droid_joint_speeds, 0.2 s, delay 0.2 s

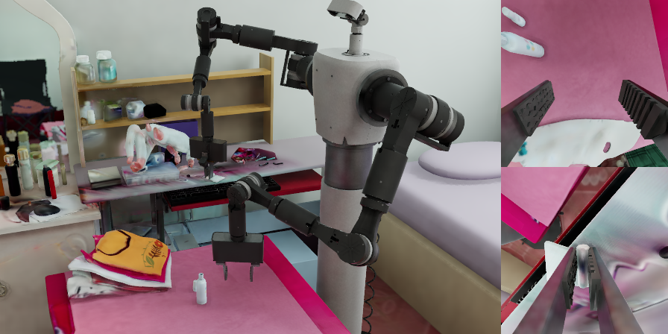R joints 11 60 -38 -99 96 58 20, 397 -360 240, -1 -1 -100, 70 -71 0, 11. L joints -116 -78 143 -98 -37 99 57, 477 225 141, -7 -16 -99, -91 42 0, 70. Camera 948 1613 1017, -32 -88 -34, -94 34 0

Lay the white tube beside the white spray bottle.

[0.01, 0.00, 0.00, 0.00, 0.01, 0.00, 0.00, 0.97, 0.00, 0.00, 0.00, 0.00, 0.00, 0.00, 0.00, 0.13]
